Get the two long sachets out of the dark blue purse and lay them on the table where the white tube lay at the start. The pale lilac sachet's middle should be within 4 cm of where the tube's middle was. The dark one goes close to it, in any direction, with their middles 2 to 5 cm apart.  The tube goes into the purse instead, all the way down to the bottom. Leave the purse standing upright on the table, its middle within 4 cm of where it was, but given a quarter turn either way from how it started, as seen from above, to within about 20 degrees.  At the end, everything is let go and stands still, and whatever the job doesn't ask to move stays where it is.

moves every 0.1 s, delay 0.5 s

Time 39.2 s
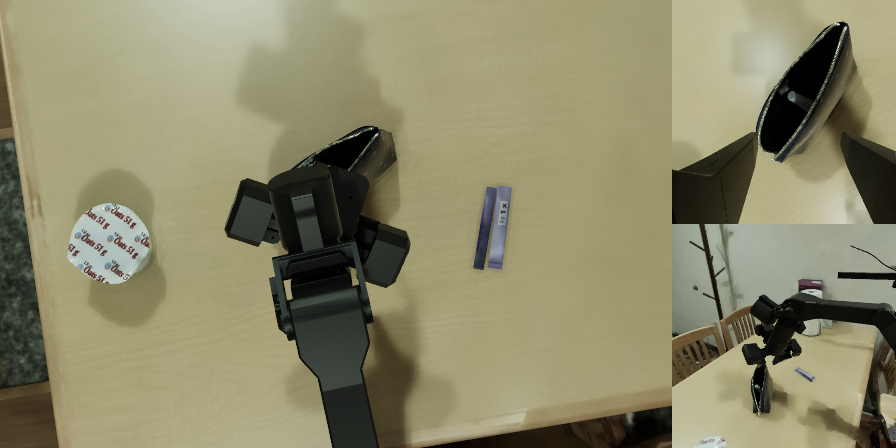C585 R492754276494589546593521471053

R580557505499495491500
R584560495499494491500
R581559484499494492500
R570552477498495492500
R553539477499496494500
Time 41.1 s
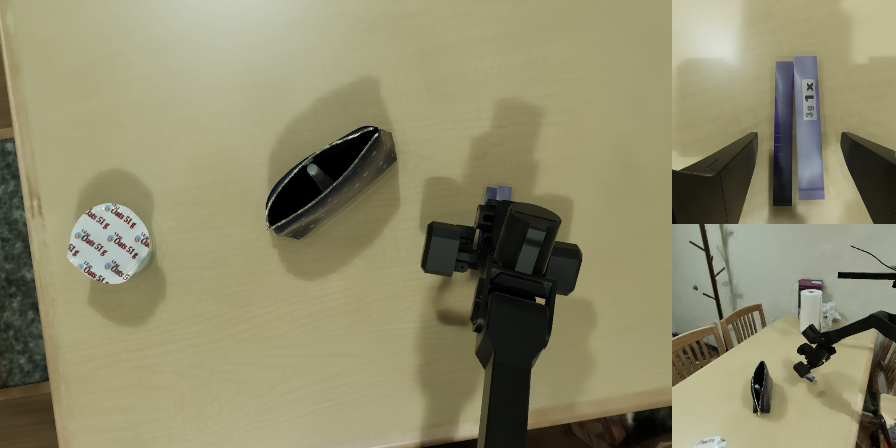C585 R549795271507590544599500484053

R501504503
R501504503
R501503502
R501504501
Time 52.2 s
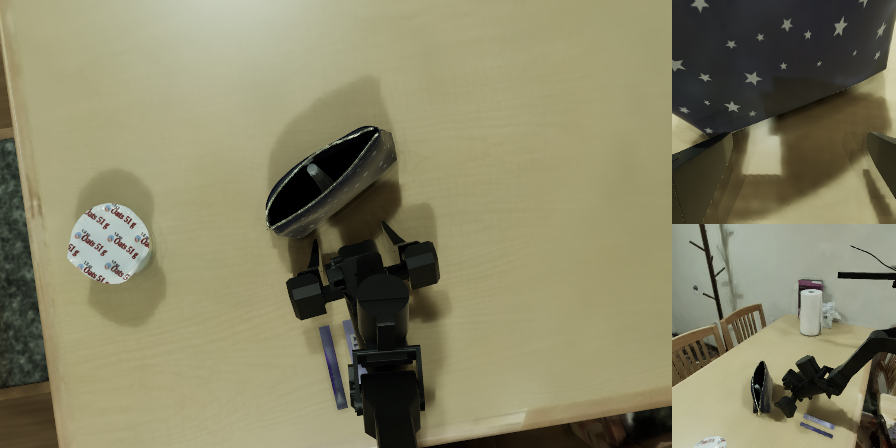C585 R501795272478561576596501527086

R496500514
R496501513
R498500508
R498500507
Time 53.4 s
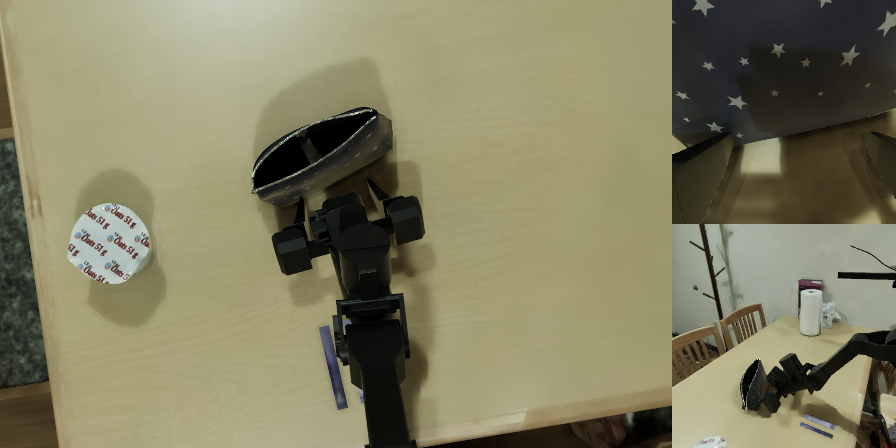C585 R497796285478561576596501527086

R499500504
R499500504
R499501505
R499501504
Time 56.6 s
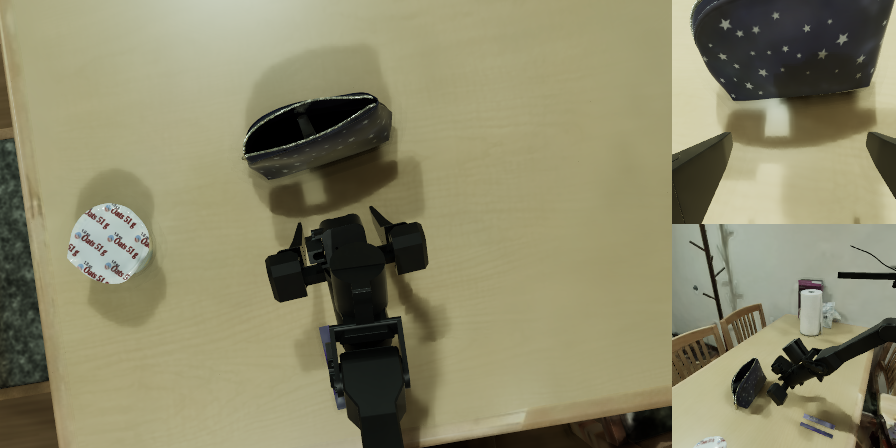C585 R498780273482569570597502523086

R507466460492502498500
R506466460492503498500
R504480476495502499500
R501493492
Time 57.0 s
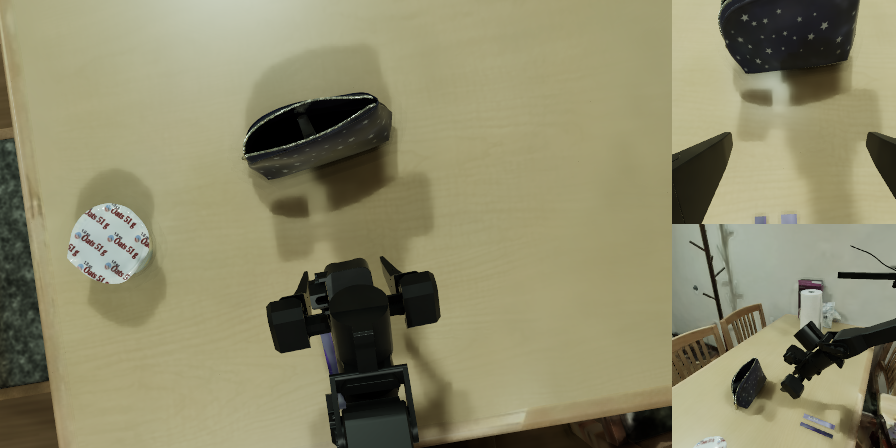C585 R500766257487577562598501519086

hold
hold
hold
hold
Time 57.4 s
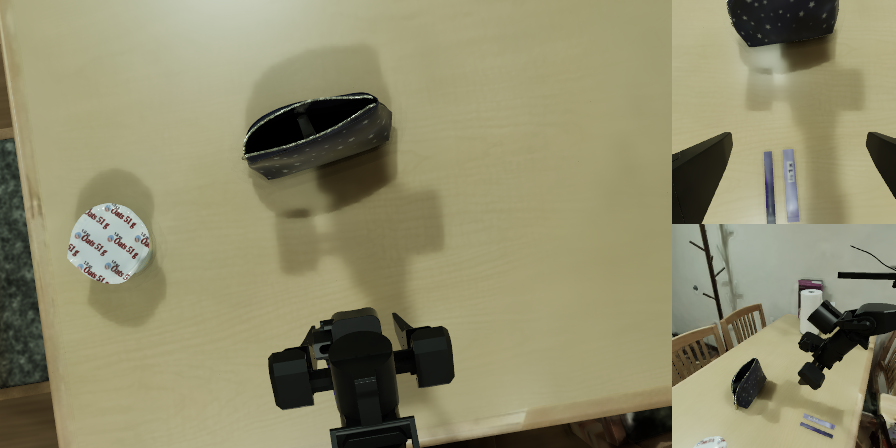C585 R503753242491584554599500515086

hold
hold
hold
hold
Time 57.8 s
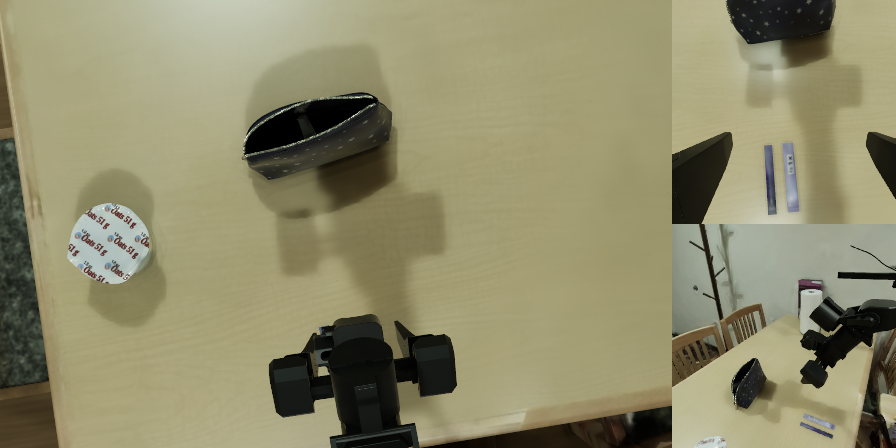C585 R503752241492584553599500515086

hold
hold
hold
hold
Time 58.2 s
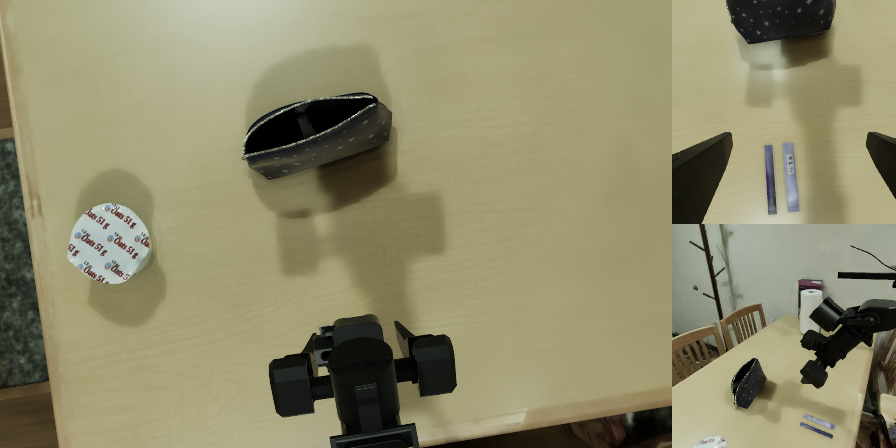C585 R503752241492584553599500515086

hold
hold
hold
hold
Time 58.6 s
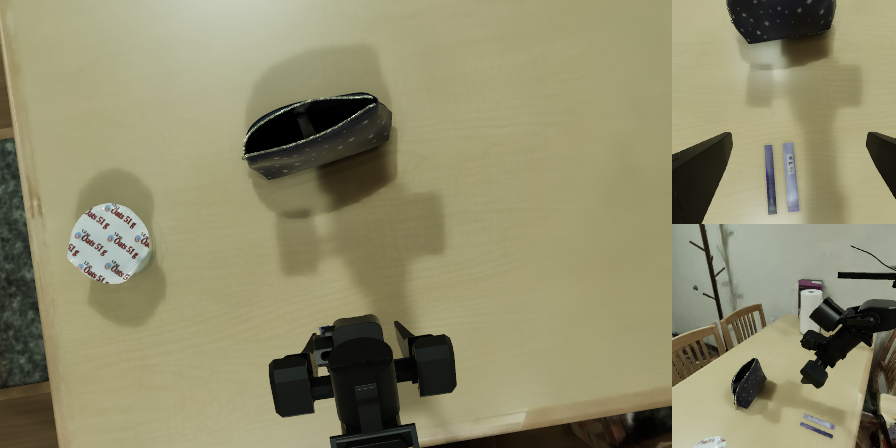C585 R503752241492584553599500515086

done
